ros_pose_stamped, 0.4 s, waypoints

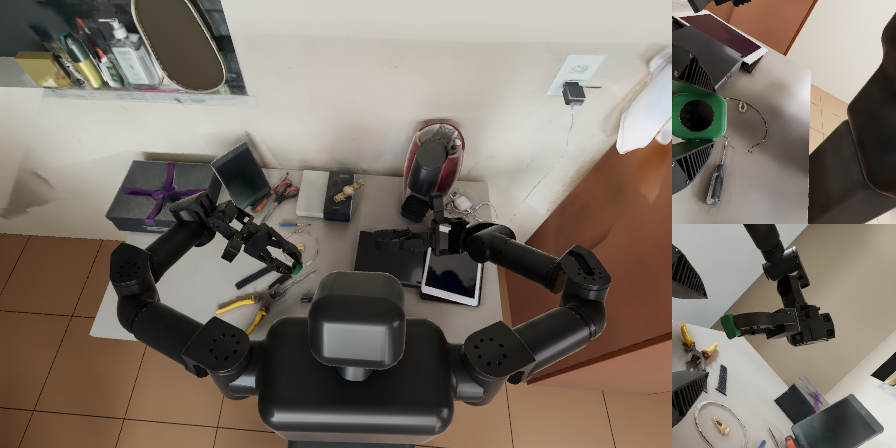R 375 -60 182, -9 100 0, 71 6 -70, 59. L 309 166 157, -37 -77 -51, -38 63 -68, 40. Camera -119 14 1174, 48 3 -88, 3 -100 -2
right_pose: {position: {x: 0.3751, y: -0.0596, z: 0.1822}, orientation: {x: -0.641, y: -0.301, z: -0.243, w: 0.663}}
right_gripper: {position: 0.0592}
left_pose: {position: {x: 0.3087, y: 0.1662, z: 0.1575}, orientation: {x: 0.093, y: -0.864, z: 0.420, w: 0.260}}
left_gripper: {position: 0.0404}

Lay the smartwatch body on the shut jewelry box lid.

right_gripper: {position: 0.0598}
left_pose: {position: {x: 0.3413, y: 0.1212, z: 0.1749}, orientation: {x: 0.168, y: -0.720, z: 0.600, w: 0.306}}
left_gripper: {position: 0.0301}
